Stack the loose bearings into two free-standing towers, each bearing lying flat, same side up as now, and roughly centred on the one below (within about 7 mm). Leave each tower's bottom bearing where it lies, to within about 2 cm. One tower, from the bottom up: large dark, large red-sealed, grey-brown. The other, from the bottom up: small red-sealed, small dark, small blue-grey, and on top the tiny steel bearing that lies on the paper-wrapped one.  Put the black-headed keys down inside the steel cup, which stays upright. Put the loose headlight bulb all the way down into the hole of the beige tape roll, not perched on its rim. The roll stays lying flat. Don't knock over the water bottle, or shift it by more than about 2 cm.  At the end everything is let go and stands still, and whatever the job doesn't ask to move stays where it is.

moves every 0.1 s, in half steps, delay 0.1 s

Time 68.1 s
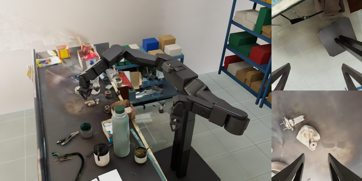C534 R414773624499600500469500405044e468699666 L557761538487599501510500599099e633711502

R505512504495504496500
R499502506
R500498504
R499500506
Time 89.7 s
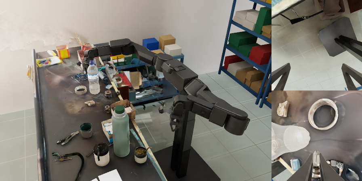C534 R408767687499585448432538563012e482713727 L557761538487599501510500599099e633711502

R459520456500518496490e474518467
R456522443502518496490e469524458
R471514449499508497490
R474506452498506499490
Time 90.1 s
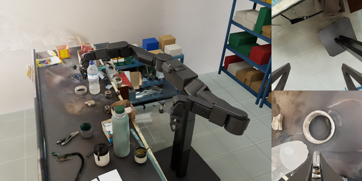C534 R401771680495586449441538571012e477715721 L557761538487599501510500599099e633711502

R464510459499514497490
R467516458500514496490
R478510458498508499490e482520473
R482508469498506499490e488524483
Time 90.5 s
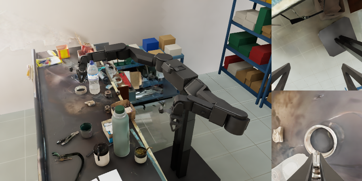C534 R394772673491586450447539576012e473716714 L557761538487599501510500599099e633711502

R483510474495506497490
R483510474497506496490
R489508472499504497490
R491508478499504497490
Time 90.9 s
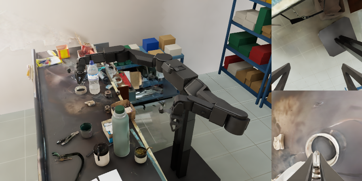C534 R391773669490586449451540578012e471719711 L557761538487599501510500599099e633711502

R493510483
R495514487
R497518488e496520498
R500518491e499520502
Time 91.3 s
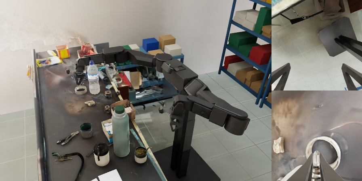C534 R390774668489586450453540579012e470720709 L557761538487599501510500599099e633711502

R502512487
R501504489
R501500489
R501500489
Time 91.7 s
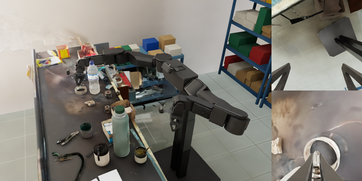C534 R390776668489586450453540579012e470723709 L557761538487599501510500599099e633711502

R502500487
R502500487
R501502489
R502502492
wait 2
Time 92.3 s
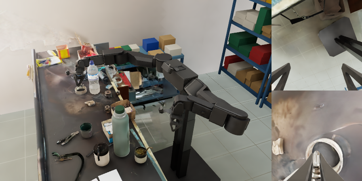C534 R390776666490586449452541578012e470723708 L557761538487599501510500599099e633711502

hold
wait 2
R503514499505506494490
R504526495508508488490
R508528488508504488490
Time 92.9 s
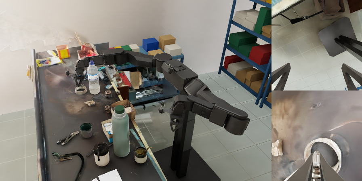C534 R390777667490586451457541580012e470723708 L557761538487599501510500599099e633711502

R507522486507502490490
R503518495
R498516504
R499520506
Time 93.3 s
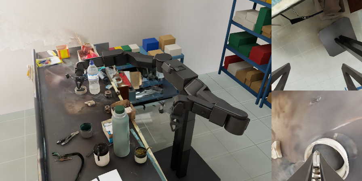C534 R391781665494588453460541582012e469724706 L557761538487599501510500599099e633711502

R502518501
R501518498
R501518498
R501512498
